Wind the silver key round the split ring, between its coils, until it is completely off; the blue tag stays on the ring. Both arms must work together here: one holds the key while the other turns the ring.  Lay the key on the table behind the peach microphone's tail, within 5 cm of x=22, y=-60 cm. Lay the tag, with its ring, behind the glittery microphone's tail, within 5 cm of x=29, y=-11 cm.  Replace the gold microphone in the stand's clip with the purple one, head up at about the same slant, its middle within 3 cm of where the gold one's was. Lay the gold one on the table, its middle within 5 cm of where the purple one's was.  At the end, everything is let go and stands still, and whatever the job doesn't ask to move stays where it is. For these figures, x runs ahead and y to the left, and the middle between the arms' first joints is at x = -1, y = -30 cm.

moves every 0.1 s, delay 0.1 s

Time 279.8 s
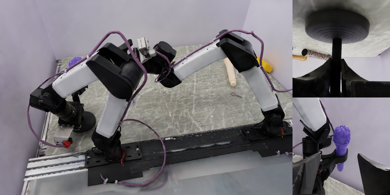C541 R463599406418461458484445582072 L431659410505586550400501508017

R497505502
R497506502
R497507502
R497507502
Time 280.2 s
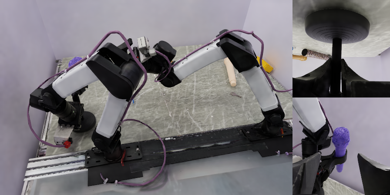C541 R463598407418461458484445582072 L431659410505586550400501508017

R497507501
R497507501
R498506501
R498506501
R498505501
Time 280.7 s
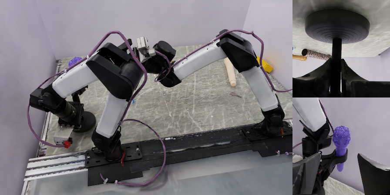C541 R463598407418462458484445582072 L431659410505586550400501508017

R499504501
R499504501
R499503501
R499502501
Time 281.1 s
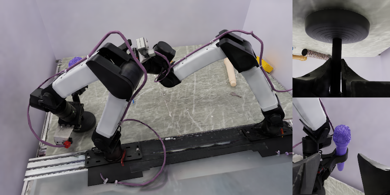C541 R463599407417462458484445582072 L431659410505586550400501508017

hold
hold
hold
hold
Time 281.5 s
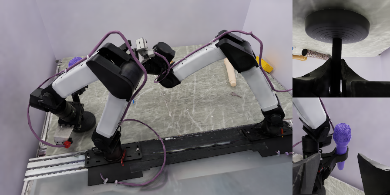C541 R462600407417462459484445582072 L431659410505586550400501508017

hold
R502498502499500500500 L500500500501500500534
R504498503499501499500 L500500500501500500534
R509497509498503497500 L500500500500500500531
R514497514497504496500 L500503498
R522495521495506493500 L499499494
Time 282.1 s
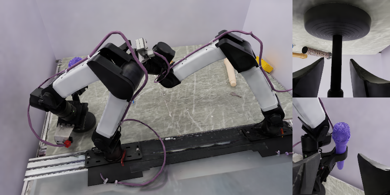C541 R462601408416463460484446583072 L432658411506585552400501509049

R529486524494507493500 L499495491
R534477525494508494500 L497487487
R535473524493508494500 L498482483
R534479524492508493500 L499479481
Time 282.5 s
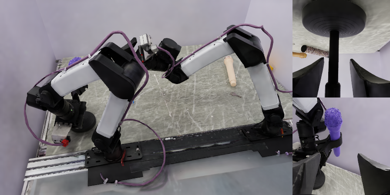C541 R469601416410469468487450586072 L430654409504585552400499508049

R532487524491507491500 L502479480497501499500
R531494524491507489500 L504480479495503504500
R531496524490507489500 L504480478492504510500
R532496523490507489500 L503479477489506516500
